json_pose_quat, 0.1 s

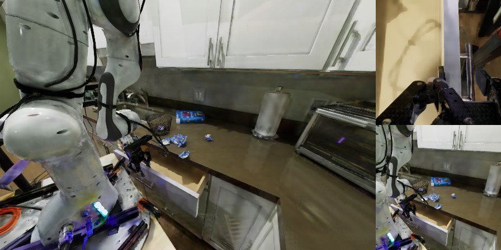R 214 53 -60, 14 -51 -85, -96 -26 0, 45. Camera 50 -421 448, 63 63 -45, 71 -70 1
{"arm": {"position": [0.214, 0.053, -0.060], "rotation": [0.168, 0.764, -0.583, 0.221], "gripper": 0.045}}

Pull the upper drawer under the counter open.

{"arm": {"position": [0.215, 0.053, -0.057], "rotation": [0.168, 0.764, -0.583, 0.219], "gripper": 0.048}}
